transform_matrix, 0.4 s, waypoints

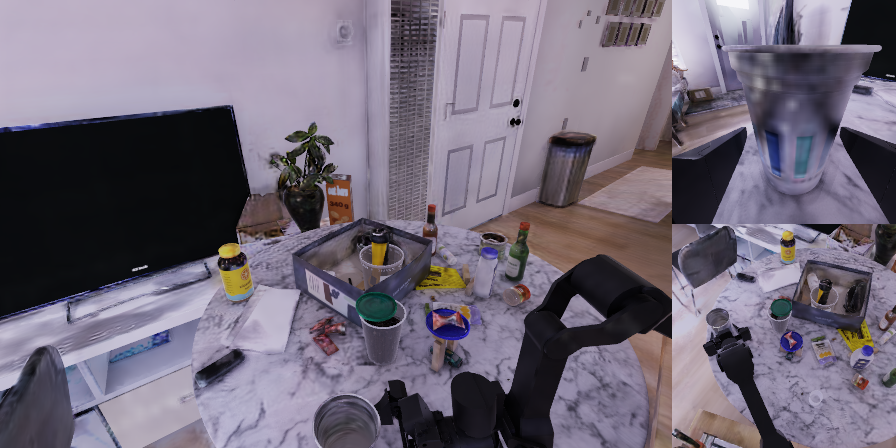R 378 394 55, 68 71 -15, 72 -69 0, 86. Camera 171 609 582, 66 -62 -43, -70 -71 -5
matrix: 0.103 0.721 0.685 0.378 0.107 -0.692 0.714 0.394 0.989 0.000 -0.148 0.055; gripper: 0.086

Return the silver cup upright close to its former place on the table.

matrix: 0.089 0.721 0.687 0.383 0.093 -0.692 0.715 0.400 0.992 0.000 -0.129 0.054
